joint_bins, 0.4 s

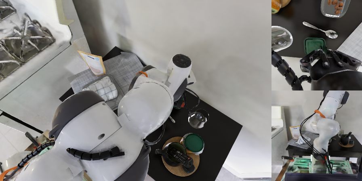R joints -32 39 26 -104 -26 143 1, 660 -87 60, 8 0 -100, -12 99 -1, 15. Camera 232 -205 912, 35 29 -89, 64 -77 -1

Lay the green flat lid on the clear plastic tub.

121 98 132 81 135 148 137 0
